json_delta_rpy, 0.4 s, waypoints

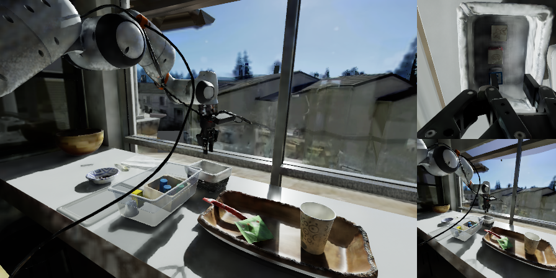R 781 -11 170, 6 0 -100, -99 14 -6, 36. Camera -13 -469 435, 84 49 -22, 50 -86 2

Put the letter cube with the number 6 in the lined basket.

{"arm": {"position": {"x": 3.8, "y": -0.2, "z": -0.5}, "rotation": {"roll": -0.1, "pitch": -0.4, "yaw": 0.0}}}
